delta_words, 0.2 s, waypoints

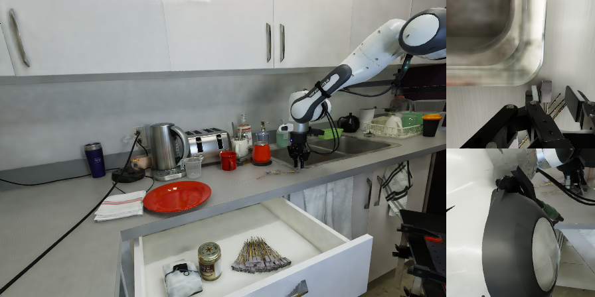R 334 354 972, -1 100 -4, 39 -3 -92, 35. Camera 383, -2 24 97, 100 7 0

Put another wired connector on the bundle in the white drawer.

R right 3 down 2 away 4 tipaway 2 ccw 2 tipright 1 open 1
